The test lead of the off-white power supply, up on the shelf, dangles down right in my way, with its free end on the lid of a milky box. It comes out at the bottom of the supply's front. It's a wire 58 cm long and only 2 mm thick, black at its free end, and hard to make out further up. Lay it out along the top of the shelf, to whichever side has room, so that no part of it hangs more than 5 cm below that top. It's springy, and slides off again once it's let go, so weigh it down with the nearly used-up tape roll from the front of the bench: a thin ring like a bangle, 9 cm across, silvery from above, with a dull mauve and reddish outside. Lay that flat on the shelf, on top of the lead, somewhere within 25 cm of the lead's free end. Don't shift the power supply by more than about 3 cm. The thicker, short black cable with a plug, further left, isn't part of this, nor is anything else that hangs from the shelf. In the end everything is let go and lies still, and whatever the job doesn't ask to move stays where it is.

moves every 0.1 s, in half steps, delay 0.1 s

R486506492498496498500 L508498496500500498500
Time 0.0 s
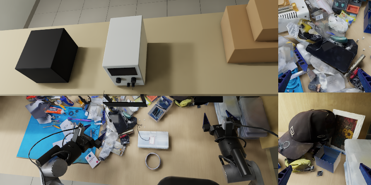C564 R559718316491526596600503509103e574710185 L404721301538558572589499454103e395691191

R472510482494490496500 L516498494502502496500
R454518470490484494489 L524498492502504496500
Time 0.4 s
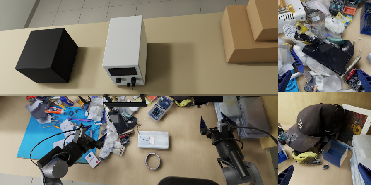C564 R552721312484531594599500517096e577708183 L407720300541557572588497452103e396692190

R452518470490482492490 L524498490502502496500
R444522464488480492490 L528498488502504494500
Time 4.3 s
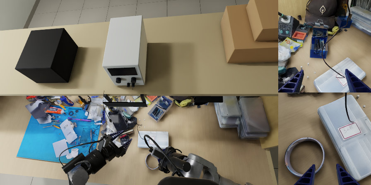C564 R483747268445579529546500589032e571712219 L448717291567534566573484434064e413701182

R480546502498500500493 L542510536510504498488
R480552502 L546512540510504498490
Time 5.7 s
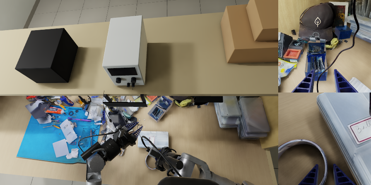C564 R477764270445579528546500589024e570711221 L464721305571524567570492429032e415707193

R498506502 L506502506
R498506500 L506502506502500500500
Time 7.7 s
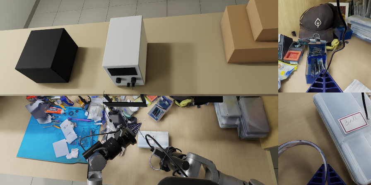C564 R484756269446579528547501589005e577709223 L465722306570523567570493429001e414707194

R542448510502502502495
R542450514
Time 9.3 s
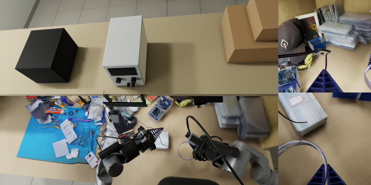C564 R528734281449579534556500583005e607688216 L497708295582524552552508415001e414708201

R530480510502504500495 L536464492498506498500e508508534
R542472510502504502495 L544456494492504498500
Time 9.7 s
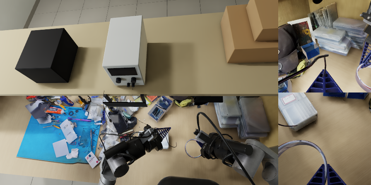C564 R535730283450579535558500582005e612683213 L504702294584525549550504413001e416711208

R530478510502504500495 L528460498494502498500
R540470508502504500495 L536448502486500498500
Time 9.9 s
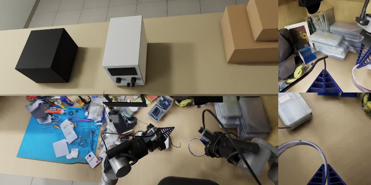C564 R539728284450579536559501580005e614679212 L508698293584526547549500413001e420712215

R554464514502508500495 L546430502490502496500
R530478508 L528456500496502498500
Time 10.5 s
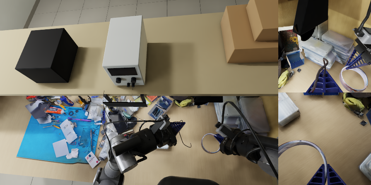C564 R554717286454579540566500575005e619669206 L519680294585531543550481415001e430707242

R572432512502514498495 L540398514474488494500e554406630
R566428508502512500495 L534402516472486496500e538390616
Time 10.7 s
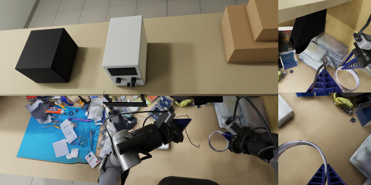C564 R562711287456579542570500572005e621665203 L524669295584534543553470420001e437700256

R560422510502514500495 L522414516474484500500
R552418508502514500495 L516416518474482498500
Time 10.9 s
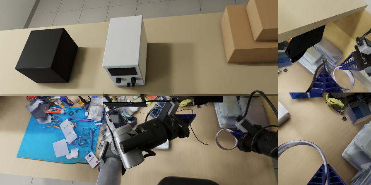C564 R570701288459579545574501567005e622661201 L527658297581539544558459430001e443686269

R544412510502512500495 L512422516472482498500e526390558
R538408510502512500495 L510424516472480498500e510386548
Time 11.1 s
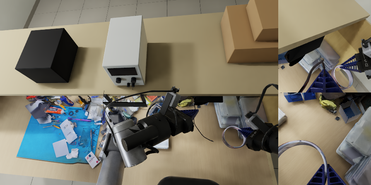C564 R575693288461579546577501564005e622657202 L529650298578543544562450439001e446675275

R526404510504510500495 L506432526474478500500
R518402508504508500495 L510438526474480498500
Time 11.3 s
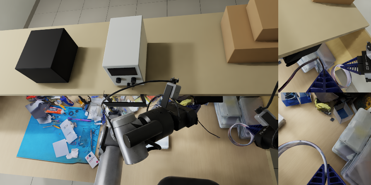C564 R578683289463579548580501561005e623653204 L529643301574548546567445450001e448665279

R510412508502508500495 L508452530476480496500e502424514
R504420508502506500495 L508466530480484496500e488434510
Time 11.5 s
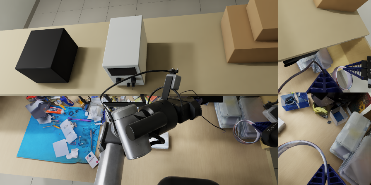C564 R579676289464579549581500559005e623649205 L530639303573550547569440458001e450659280

R502434504502504500495 L504476530484484498500
R502434504502504500495 L508482532484484498500
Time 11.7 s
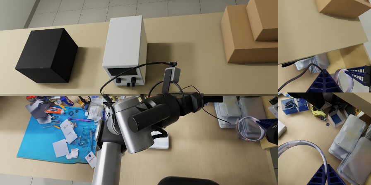C564 R580667290465579550582500557005e623642207 L530635307570553548570436469001e449652281

R500430504502504500495 L508486540482482496500e492456502
R500436504502506500495 L508490538484484496500e482458502
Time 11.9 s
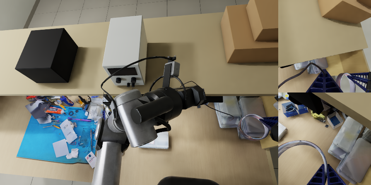C564 R580660290466579551583500555005e622637207 L532634311568556548571433478001e449648281

R498436504 L502494546486482496500
R498430504502504500495 L508500550484482494500
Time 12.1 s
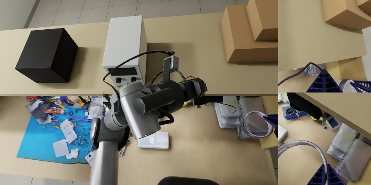C564 R580653290467579551584500554005e621631208 L532633316566557549571431486001e448645281

R500436506502506498495 L508502548484484494500
R500442516500508500495 L508502548484482494500e494470498
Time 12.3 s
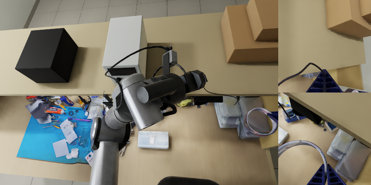C564 R580646291469579553585499552005e619624208 L532633321564559550570429495001e449642281

R500438528500510500495 L508504554484480494500e494466498
R502446528502510500495 L502504552488482496500
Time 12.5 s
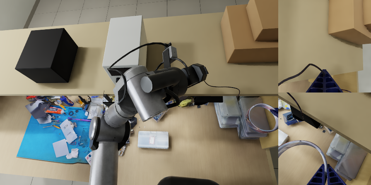C564 R580641293470579553587500550005e617618208 L533633325563559550568427502001e449641281

R502468544500512500495 L506516548486484496500
R500482562500514500495 L508526550482482496500
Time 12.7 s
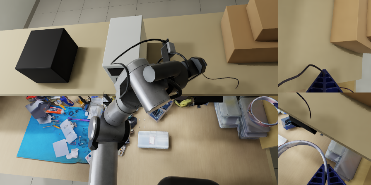C564 R580636296472579555589499546005e613611208 L533634331560561551567426510001e450639281

R504488558500514500495 L506530546484484498500
R502496552498512500495 L504538528490492502500
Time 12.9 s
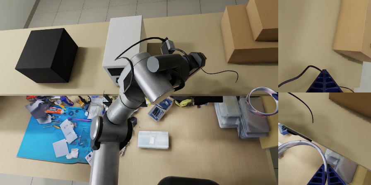C564 R580633304475578557591499541005e608603210 L534638337557564551564426521001e452638280

R502502548498510500495 L504546514494496506500
R502504542500508500495e480484528 L502546510494498506500
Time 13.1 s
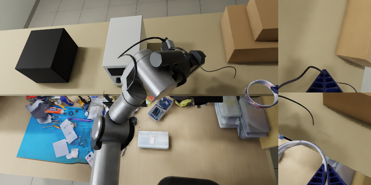C564 R580633308477579557593500538005e605600212 L534641339556566550565427523001e453638280

R500502534500508500495 L502538506494500504500e498504500
R496500522 L502524504e494500500
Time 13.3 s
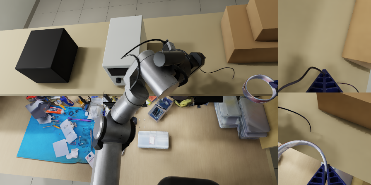C564 R580633313480579558594499534005e602598215 L535646339555568549566429525001e453640280

R496500516500502500495 L500518506498498504500
R498502516 L500518502
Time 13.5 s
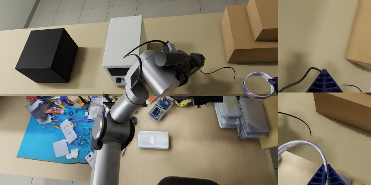C564 R580633314480579558594499533005e601597216 L535648340554569548566430525001e453640280

R498502514502502500495 L502518500
R498500512 L502516502
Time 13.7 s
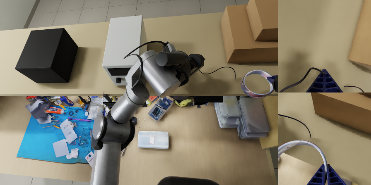C564 R580633316481579559595499532005e600596217 L535650340553569548567430526001e453641281

R498502508500502500495 L502512502500500502500
R498502508 L502510500
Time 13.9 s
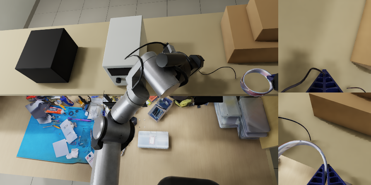C564 R580633317482579559595499531005e600596218 L535651341553570548567431526001e453641281

R498500508 L502510500498500502500
R498500508 L502510500
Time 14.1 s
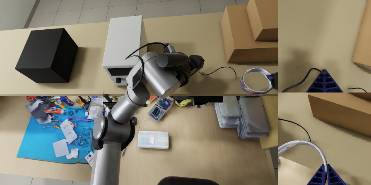C564 R580633318482579559595499530005e599596218 L534652341553570548567431527001e453642281

R498500508500502500495 L502510500
R496502506 L502506498
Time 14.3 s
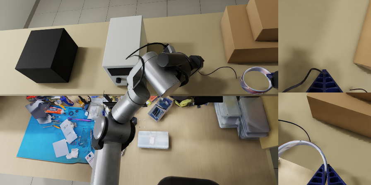C564 R580633318482579559595499530005e599596219 L534653341553570548567431527001e453642281

R496502502 L502502498
hold
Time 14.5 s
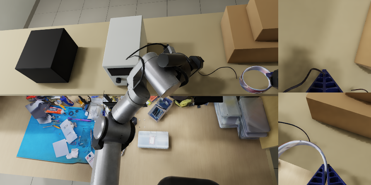C564 R580633319483579559596499529005e598595219 L534653341553571547567431527001e453642281

hold
R482504514
R466506530500502502495
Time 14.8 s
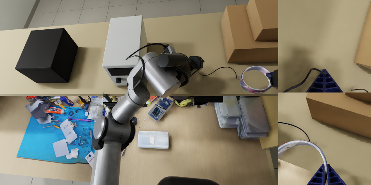C564 R579634320483579559596499529005e597595220 L535653341553571547567431527001e453642281

R454504542
R450506546500504502495
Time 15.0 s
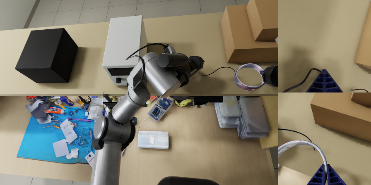C564 R576634323483579559596500528005e595594223 L535653341553571547567431527001e453642281

R454506544500506500495
R458520542
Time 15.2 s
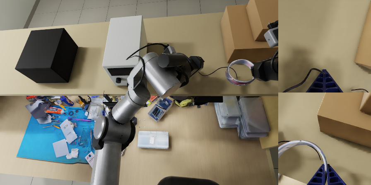C564 R569635329484579560597500526005e590592228 L535653341553571548568431527001e453642281

R456532542500504502495
R464534532
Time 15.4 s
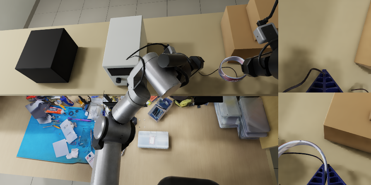C564 R565638334485578560597500524005e586591231 L535653341553571548568431527001e453642281

R480540516
R492546506
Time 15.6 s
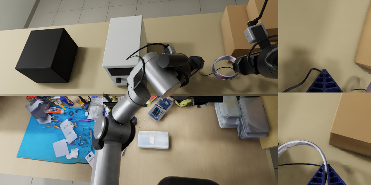C564 R563640335485578560597500524005e585591233 L535653341553571548568431527001e453642281

R498546500
R500538500
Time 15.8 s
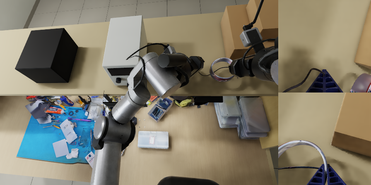C564 R562645336485578560597500524005e586592233 L535653341553571548568431527001e453642281

R500522498
R502518498
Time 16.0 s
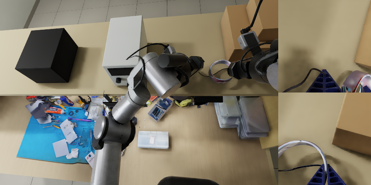C564 R562648336485579560597500524005e586592233 L535653341553571548568431527001e453642281

R502518500
R502520498
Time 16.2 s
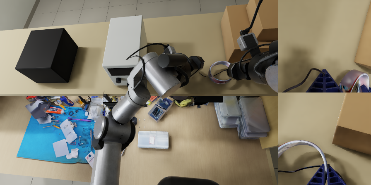C564 R562649336485578560597500524005e587592233 L535653341553571548568431527001e453642281

R500518498
R500518498
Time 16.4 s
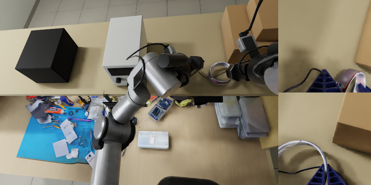C564 R562651336485578560597500524005e587593233 L535653341553571548568431527001e453642281

R502518498
R502518498
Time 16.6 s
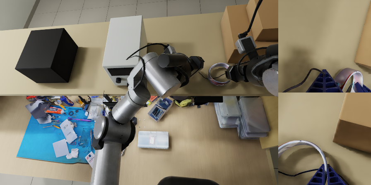C564 R562653336485578560597500524005e587593233 L535653341553571548568431527001e453642281

R502512498
R502506498
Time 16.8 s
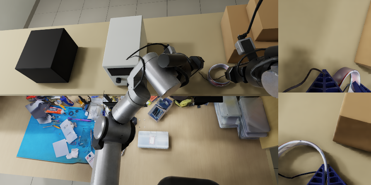C564 R562654336485579560597500524005e587593233 L535653341553571548568431527001e453642281

hold
hold
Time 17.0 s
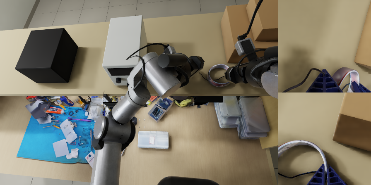C564 R562654336485579560597500524005e587593233 L535653341553571548568431527001e453642281

hold
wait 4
R500500500500500500521 L500500500500500502520
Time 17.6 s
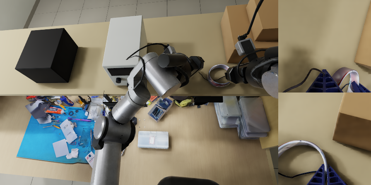C564 R562654336484579560597501524005e588593233 L535653341553571548568431527001e453642281

R500500500500500500521 L500500500500500502520
R500500500500500500515 L500502500500500500513
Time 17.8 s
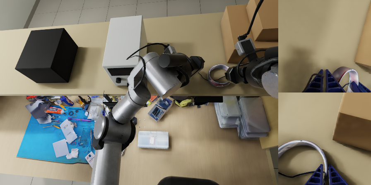C564 R562654336484579560597501524023e588593233 L535653341552571548568432527018e453642281

hold
hold
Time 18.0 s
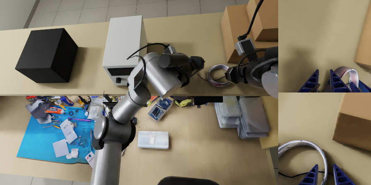C564 R562654336484579560597501524025e588593233 L535654341552571547568432527019e453642281

hold
hold
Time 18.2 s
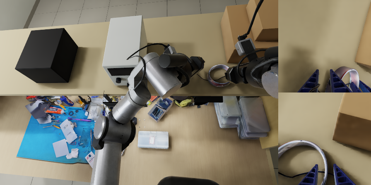C564 R562654336484579560597501524025e588593233 L535654341552571547568432527019e453642281

R500478496 L486482490
R500454492 L474464478
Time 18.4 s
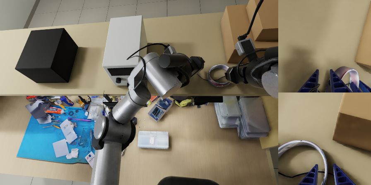C564 R563654335485579559597501524025e587593233 L534653340552571547568432527019e452641281

R496430470 L466438456
R498422448 L462426438
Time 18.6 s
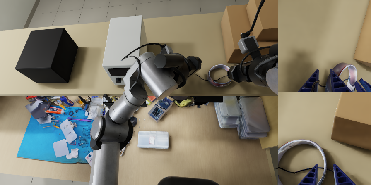C564 R562647333485579559597501524025e588592230 L530648336552572547568432528019e450639281

R500428434 L468420428
R502436426 L478424424e468444490
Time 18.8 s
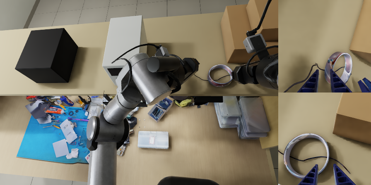C564 R563639326485579560597501524025e589590224 L526640329552571547568432528019e447635280

R500450438 L486440436e468444488
R500462454 L484456456
